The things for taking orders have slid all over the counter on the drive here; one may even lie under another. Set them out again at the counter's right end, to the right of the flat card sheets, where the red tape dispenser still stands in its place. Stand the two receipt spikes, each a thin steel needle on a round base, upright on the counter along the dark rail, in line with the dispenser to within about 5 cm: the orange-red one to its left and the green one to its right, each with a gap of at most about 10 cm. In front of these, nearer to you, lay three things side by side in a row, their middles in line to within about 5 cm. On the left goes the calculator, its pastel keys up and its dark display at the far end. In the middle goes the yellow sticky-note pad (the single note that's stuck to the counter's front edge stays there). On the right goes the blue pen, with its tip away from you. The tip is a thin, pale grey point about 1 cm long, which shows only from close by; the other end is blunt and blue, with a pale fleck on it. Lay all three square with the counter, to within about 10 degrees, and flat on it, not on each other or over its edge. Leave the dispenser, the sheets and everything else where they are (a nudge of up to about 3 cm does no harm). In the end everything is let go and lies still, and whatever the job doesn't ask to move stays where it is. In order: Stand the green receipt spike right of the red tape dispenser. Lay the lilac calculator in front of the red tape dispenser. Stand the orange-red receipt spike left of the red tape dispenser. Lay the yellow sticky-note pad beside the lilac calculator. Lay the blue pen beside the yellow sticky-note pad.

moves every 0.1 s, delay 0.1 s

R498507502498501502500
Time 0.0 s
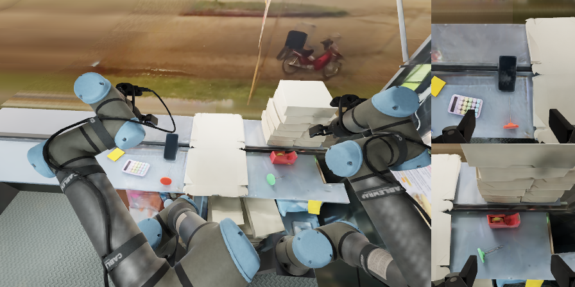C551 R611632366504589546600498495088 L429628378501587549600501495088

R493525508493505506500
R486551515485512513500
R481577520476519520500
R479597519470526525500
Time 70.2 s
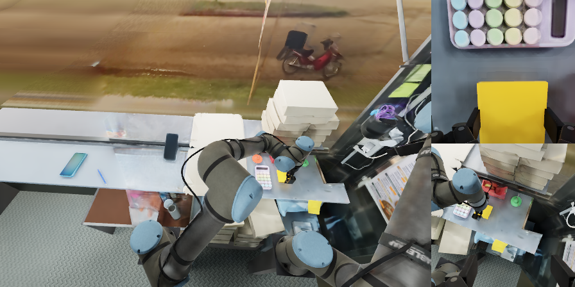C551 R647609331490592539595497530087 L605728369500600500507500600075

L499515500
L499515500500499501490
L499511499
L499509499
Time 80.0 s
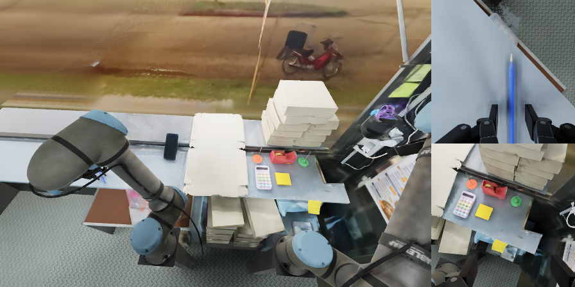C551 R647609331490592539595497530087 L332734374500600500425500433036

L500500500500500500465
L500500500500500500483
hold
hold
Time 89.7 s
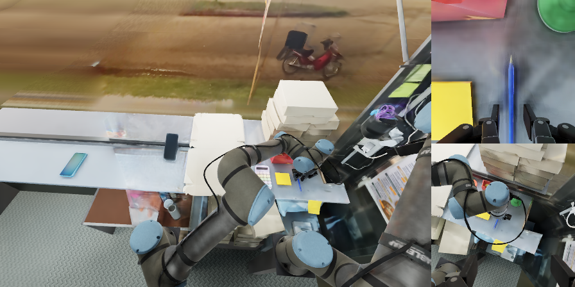C551 R647609331490592539595497530087 L627733367500600500600500493033

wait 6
L500496500
L500493500
L500477500500500500540
L501461501500500500540
L501443501500500500540
L501437501501500499540
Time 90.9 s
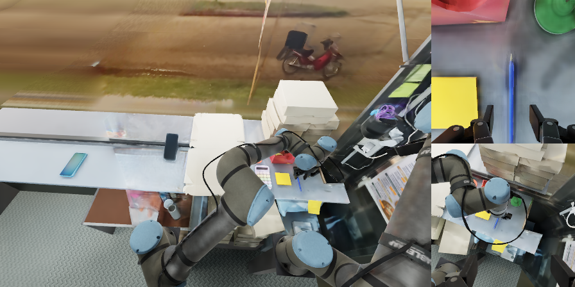C551 R647609331490592539595497530087 L627725367499600499600501493054

L501432501501500499527
L501432501501500499514
L501444501
L501456501
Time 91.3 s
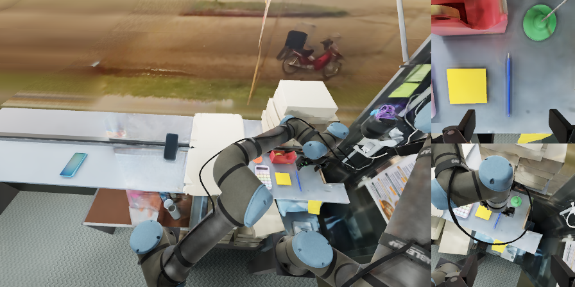C551 R647609331490592539595497530087 L627703367499600499600501493088

L500476501
L501487501
L500496500
L500496500
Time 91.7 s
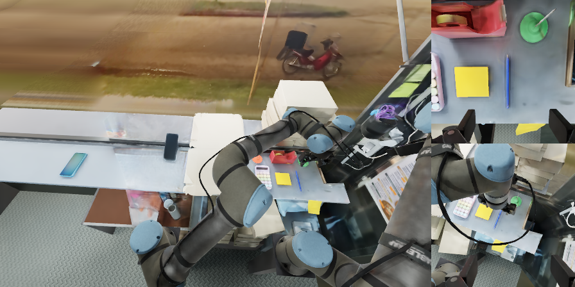C551 R647609331490592539595497530087 L627696367500600499600500493088

L500497500
L500497500
L500497500
L500498500
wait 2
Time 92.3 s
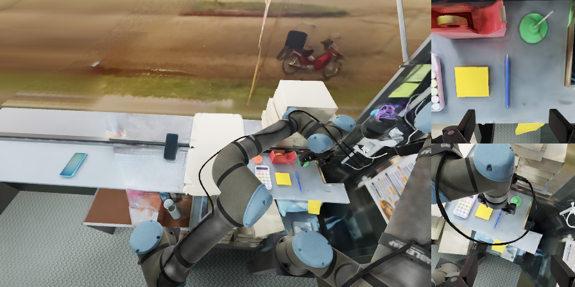C551 R647609331490592539595497530087 L627695367500600500600500493088

hold
hold
hold
hold
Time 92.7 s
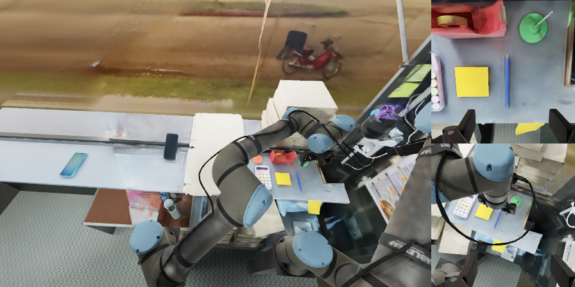C551 R647609331490592539595497530087 L627695367500600500600500493088

hold
hold
hold
hold
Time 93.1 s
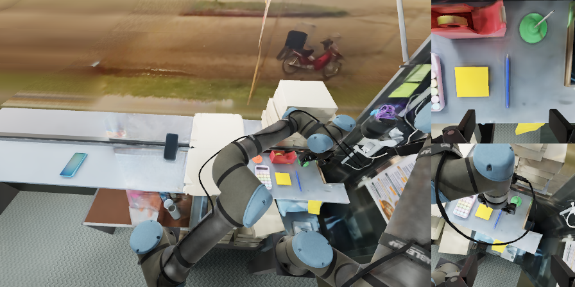C551 R647609331490592539595497530087 L627695367500600500600500493088

hold
hold
hold
hold
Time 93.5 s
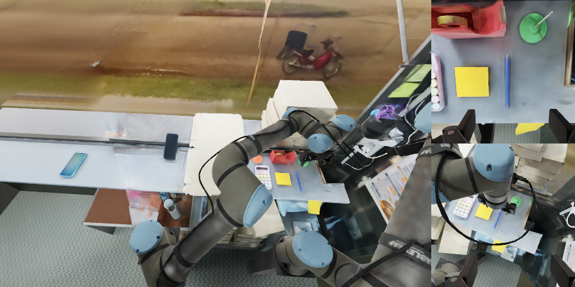C551 R647609331490592539595497530087 L627695367500600500600500493088

done
